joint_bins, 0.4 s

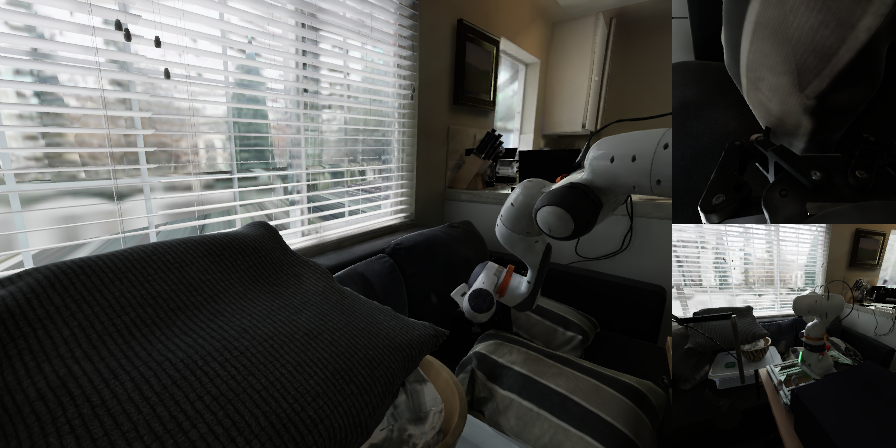R joints -19 88 -20 -62 -107 155 63, 597 -467 -215, 30 -78 -56, -25 50 -83, 87. Camera 217 695 376, 66 -72 -20, -74 -67 -2

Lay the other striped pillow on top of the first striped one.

122 134 134 139 139 122 112 254
